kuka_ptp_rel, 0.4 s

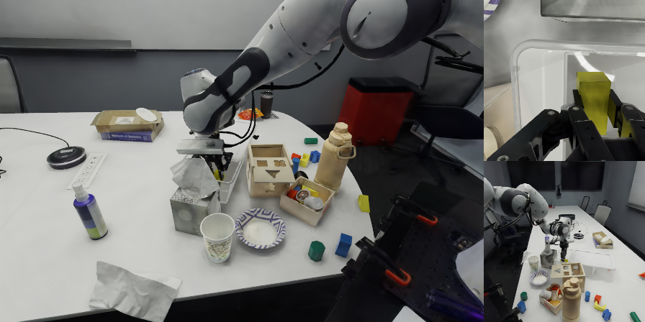R joints 8 63 1 -72 -6 127 69, 686 94 86, -15 -8 -99, 83 53 -17, 29. Camera 172 513 609, 57 -59 -57, -71 -71 3

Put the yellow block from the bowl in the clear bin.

PTP_REL {A1 0.87, A2 3.54, A3 -1.11, A4 1.64, A5 -0.57, A6 0.95, A7 2.26}
GRIP(0.0)
